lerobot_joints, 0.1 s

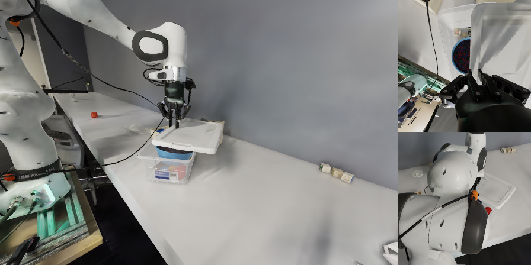R joints -22 -11 -9 -129 -1 118 116, 414 -255 197, -1 2 -100, 54 -84 -2, 24. Camera 63 -749 370, 67 67 -32, 71 -70 5
{"j1.pos": -22.3, "j2.pos": -11.1, "j3.pos": -9.3, "j4.pos": -128.9, "j5.pos": -0.8, "j6.pos": 117.8, "j7.pos": 116.5, "grip.pos": 28}

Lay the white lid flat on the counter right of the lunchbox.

{"j1.pos": -23.9, "j2.pos": -5.9, "j3.pos": -11.4, "j4.pos": -122.8, "j5.pos": -1.3, "j6.pos": 117.6, "j7.pos": 113.0, "grip.pos": 0}
